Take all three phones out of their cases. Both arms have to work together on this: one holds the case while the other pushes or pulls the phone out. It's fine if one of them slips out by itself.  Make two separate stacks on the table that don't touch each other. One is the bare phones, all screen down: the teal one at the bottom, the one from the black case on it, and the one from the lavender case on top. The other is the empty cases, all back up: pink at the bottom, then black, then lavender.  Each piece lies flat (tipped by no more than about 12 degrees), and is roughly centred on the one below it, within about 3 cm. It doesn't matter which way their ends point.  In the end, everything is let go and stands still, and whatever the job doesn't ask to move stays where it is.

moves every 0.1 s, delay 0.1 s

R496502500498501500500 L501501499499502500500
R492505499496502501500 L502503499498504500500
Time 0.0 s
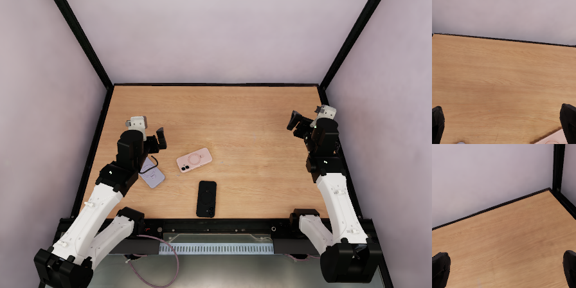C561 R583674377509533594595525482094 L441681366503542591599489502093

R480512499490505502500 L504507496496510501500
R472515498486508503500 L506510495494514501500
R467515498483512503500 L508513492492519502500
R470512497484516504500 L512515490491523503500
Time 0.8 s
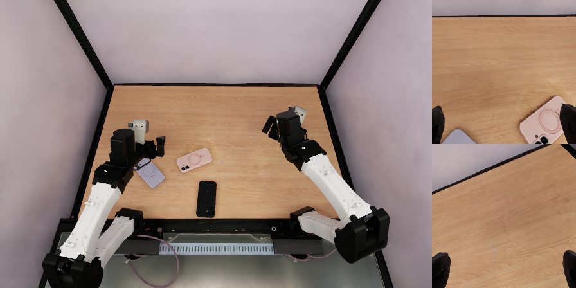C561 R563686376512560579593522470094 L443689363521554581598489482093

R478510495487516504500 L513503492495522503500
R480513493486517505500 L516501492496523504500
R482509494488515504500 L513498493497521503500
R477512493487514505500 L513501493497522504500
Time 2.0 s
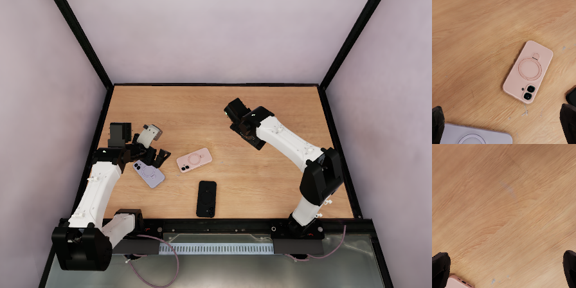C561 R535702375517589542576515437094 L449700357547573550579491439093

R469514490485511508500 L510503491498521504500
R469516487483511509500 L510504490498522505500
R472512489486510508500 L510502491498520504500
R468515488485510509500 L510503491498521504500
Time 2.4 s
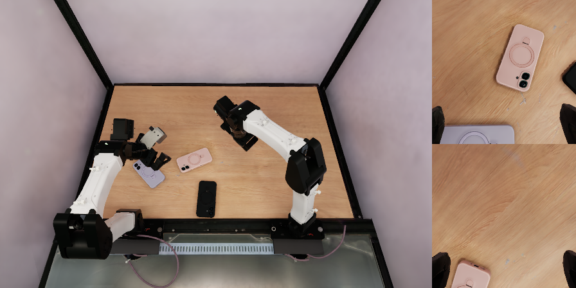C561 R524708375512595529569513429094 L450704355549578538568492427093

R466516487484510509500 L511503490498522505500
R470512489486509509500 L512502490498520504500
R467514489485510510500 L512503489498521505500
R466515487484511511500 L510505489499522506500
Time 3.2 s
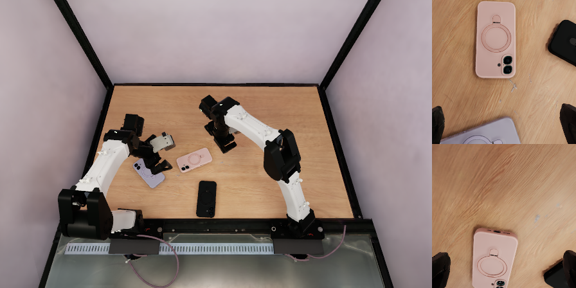C561 R504719373493600504554507416094 L454710351549585516541494409093

R466513488486509511500 L506507491499520508500
R465513489486509512500 L505508490500521509500
R470507492490508510500 L505505491500518507500
R476506493492506508500 L505507491500520508500
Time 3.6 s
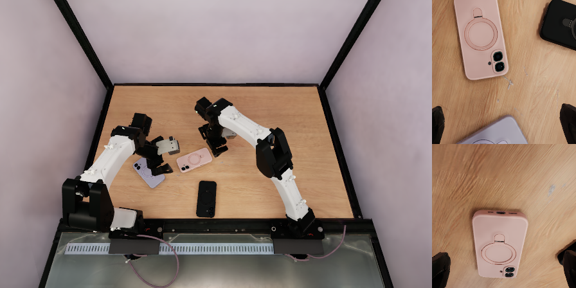C561 R495724371483598492547501412094 L456714349545589507525496403093

R480502494493505506500 L504508491500521509500
R485499496495504505500 L506511490501525511500
R490498496496503503500 L506512489501526512500
R495498495497502501500 L505512489502525512500
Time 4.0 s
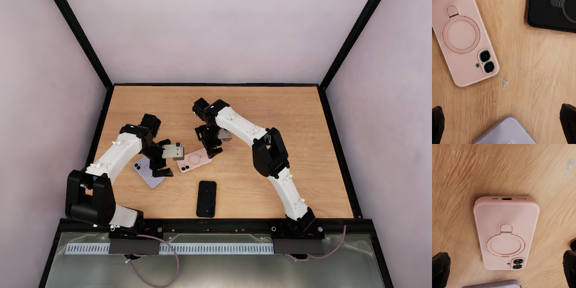C561 R490726371477597489544500410094 L458718347538593500506497400093

R497498495 L503510491502523511500
R498498495 L502508493502520509500
R498498496 L501506494502517507500
R499498496 L501505495502515507500
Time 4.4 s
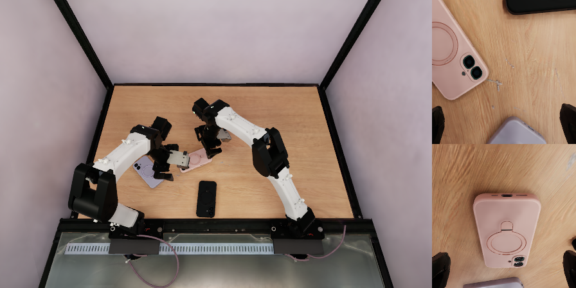C561 R490726370476596488543500410094 L460722344528596495485499401093

R499498497 L501505495502514506500
R500499498 L501505495501512505500
R502501498 L501506495501511505500
R502501498 L500506495500510504500
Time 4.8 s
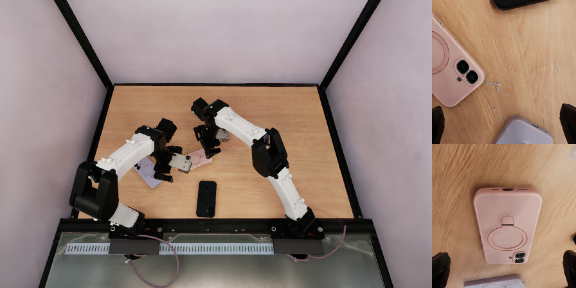C561 R488726370475596488542500409094 L460723343523597495474501403093

R502501499 L500505495500508503500
L499504495499505503500
L498503494498504502500
L498502494497503502500
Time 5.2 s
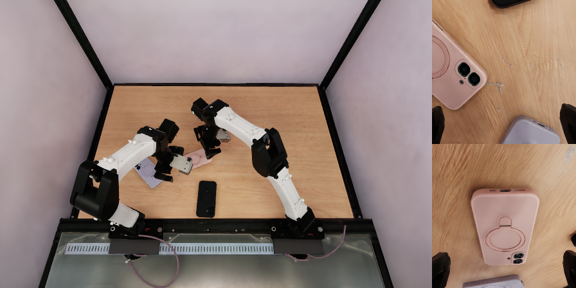C561 R489726370476596487542499409094 L461724344521598496469503405093

L498502494497503501500
L498502494497502501500
L498501494498501501500
L499500495
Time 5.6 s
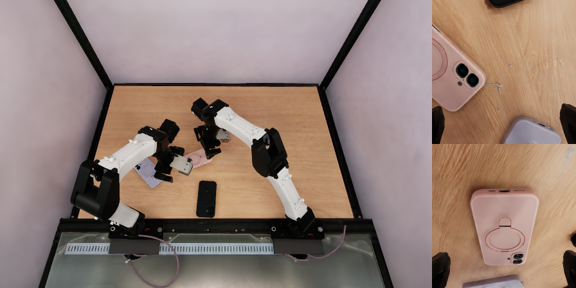C561 R489726370476596487542499409094 L461724343520598495467502406093

L499500496
L499500497
hold
hold
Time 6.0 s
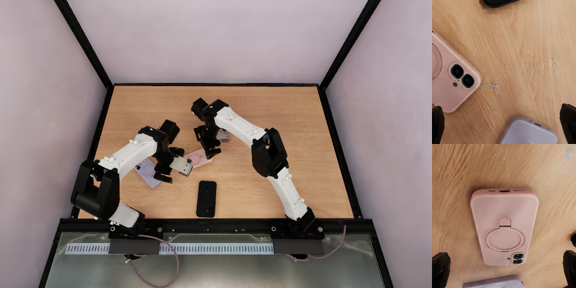C561 R489726370476596487542499409094 L460724342519598493467500406093

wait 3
R501505500 L501506502
R502510501 L501512503500501500500
R504520501501501500500 L501517504
R506527500 L503519507
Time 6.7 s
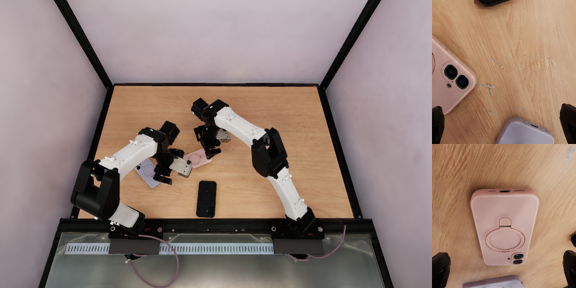C561 R489726370476596487542499409094 L460726341519598492466499406093

R506525499 L503515508
R502517502502501501500 L503509508503502499500
R499512504503501502500 L503504508503502499500
R500512504 L503502507503501499500
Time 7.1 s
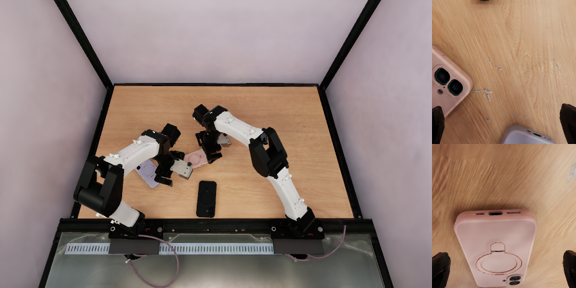C561 R490734368477596486542496409094 L460730341518598491466498406093

R501511502 L503502506
R501511502 L502502505
R502512501 L502502504
R501512501 L501502502
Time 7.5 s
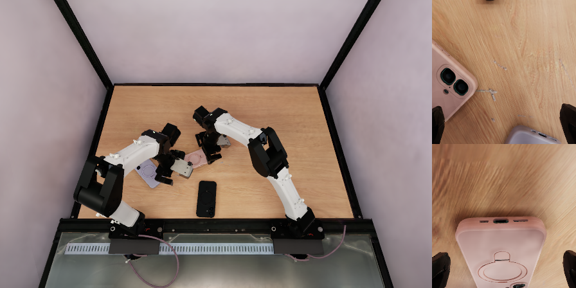C561 R490737369476596487542499409094 L460730343519598493466500406093

R500513500
R500511500
R501510499
R502508499
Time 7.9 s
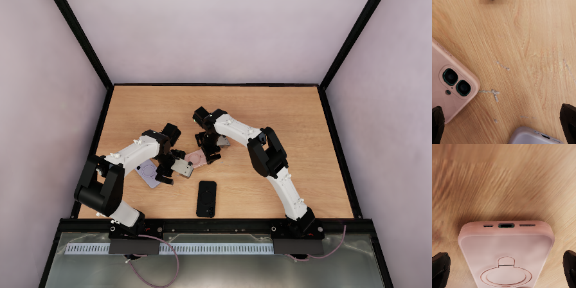C561 R489739370475596488542499409094 L461731343519598493465500406093

R502506499
R502505499
R503505498
R503504498
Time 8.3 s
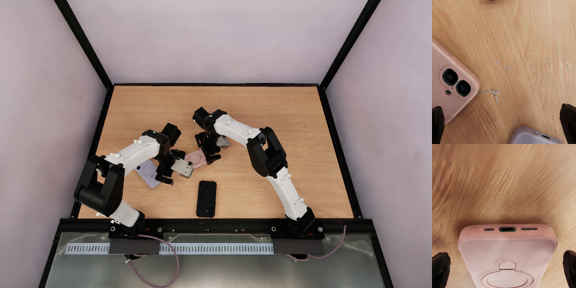C561 R489739370475596488542499409094 L461731343519598493465500406093

R502502499
hold
hold
hold
R500499500500500500460 L502503499
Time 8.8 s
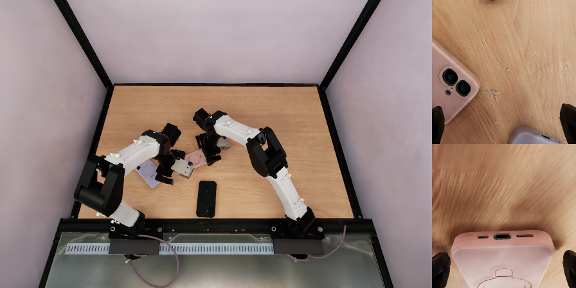C561 R490741369476596487541498409094 L461731343519598493465500406093

R500499500500500500460 L505505499
R500499500500500500460 L510511498
R500499500500500500460 L514516498
R500499500500500500460 L514516500
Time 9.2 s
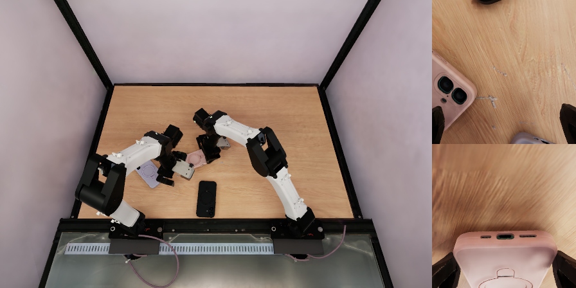C561 R489741369476596488541499409076 L462733342518598492463499407093

R500499499500500500460 L512513502501497499500
L508509505502496499500
L505507506502496499500
L503507505501496499500
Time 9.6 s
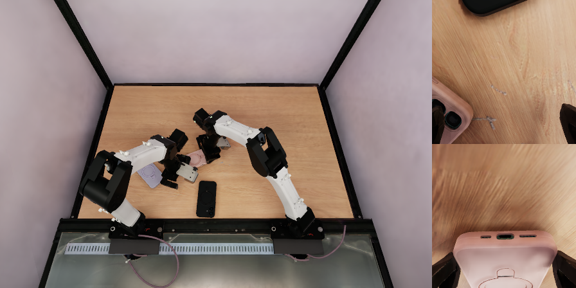C561 R489741369476596488541499409076 L465737341518598491462499407093

L502508504501497499500
L502508504501497499500
L502508503501497499500
L501507502500497500500
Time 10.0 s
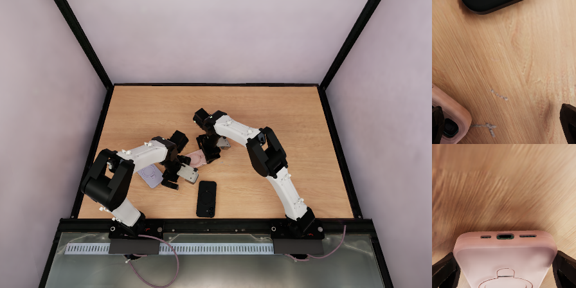C561 R489741369476596488541499409076 L465739341518598492463499407093

L499509499499497501500
R500497500500500499490 L496510496497497502500
R500494500501500497490 L495511494496497503500
R499491501503500495490 L494511493496497503500
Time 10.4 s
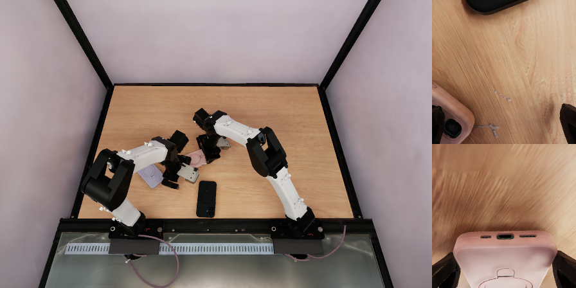C561 R489741369476596488541499409076 L465739341519598493463500407093

R499488502504500493490 L494512493496497503500
R499487502504500492490 L494512493496497503500
R498487502504500492490 L494511493496497503500
R498490501504500492490 L494511493496497503500
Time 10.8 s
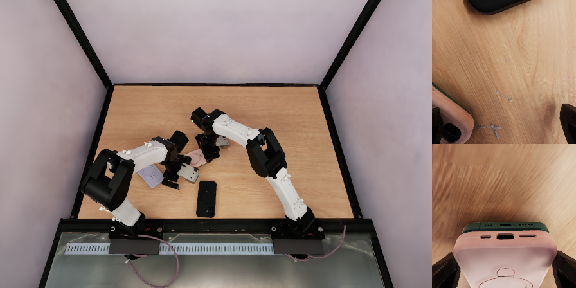C561 R489737370480598491541499409076 L466739342519598493463501407093

R498494501503500492490 L494511492495497503500
R499496501503500493490 L494511492495497503500
R499498502502500494490 L494511492495497503500
R500500502501500496490 L494511492495497503500
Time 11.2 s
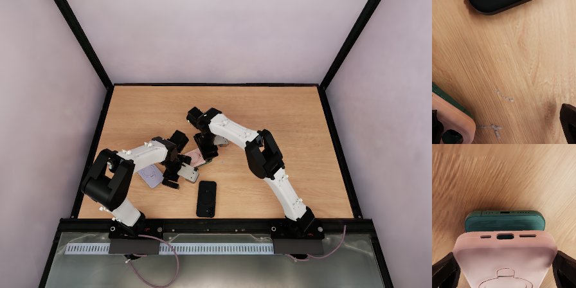C561 R489735369486599493541499409076 L466739342519598494463501407093

R500501502501500497490 L494511492495497503500
R500502502 L494511492495497503500
R499502502 L494511492495497503500
R498501501 L494511492495497503500
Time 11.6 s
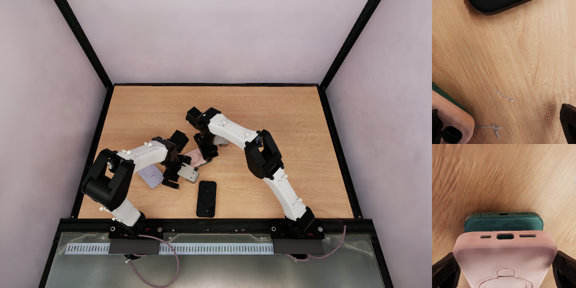C561 R489735369488599493540499409076 L466739342519598494463501407093

R498500501 L494511492495497503500
R498500501 L494511492495497503500
R498500501 L494511492495497503500
L494511492495497503500
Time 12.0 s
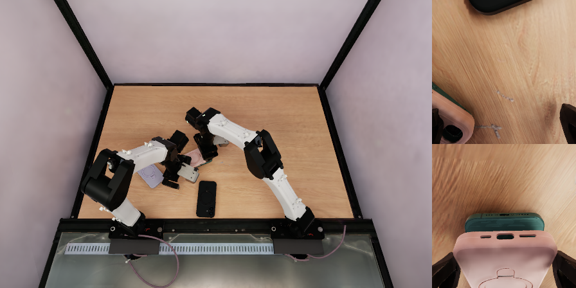C561 R489735369489599494541499409076 L466739342519598494463501407093

L494511492495497503500
L493511492495497503500
L493511492495497503500
L494511492495497503500
L494511492495497503500
L494511492495497503500
L497505499497497502500
L500498507499497500500
L499492508499497500500
L498486510
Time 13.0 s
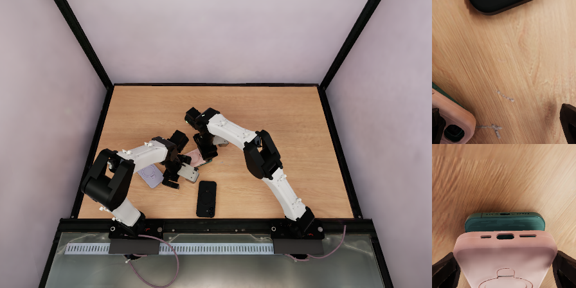C561 R489735369489599494541499409076 L466739342519598493463501407093

L495477507
L491468507
R500495501 L486463500
R500490501 L482458494
